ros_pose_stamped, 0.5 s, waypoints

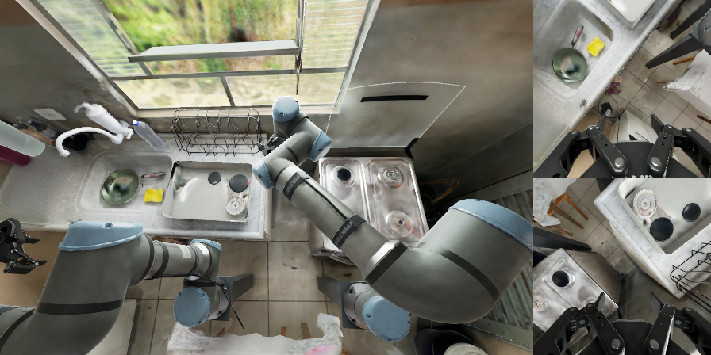R 537 -2 302, 0 0 -100, 67 74 0, 87. L 149 829 383, -1 0 -100, -77 -64 0, 88. Camera 145 -1 1083, 37 9 -93, 3 -100 -8
right_pose: {position: {x: 0.5375, y: -0.0025, z: 0.3018}, orientation: {x: 0.358, y: 0.934, z: -0.002, w: 0.001}}
right_gripper: {position: 0.0871}
left_pose: {position: {x: 0.1490, y: 0.8286, z: 0.3826}, orientation: {x: 0.906, y: -0.423, z: -0.003, w: 0.001}}
left_gripper: {position: 0.0876}

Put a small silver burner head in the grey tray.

right_pose: {position: {x: 0.6254, y: -0.2050, z: 0.2044}, orientation: {x: 0.509, y: 0.861, z: -0.001, w: 0.001}}
right_gripper: {position: 0.0876}
left_pose: {position: {x: 0.1491, y: 0.8286, z: 0.3825}, orientation: {x: 0.906, y: -0.422, z: -0.003, w: 0.001}}
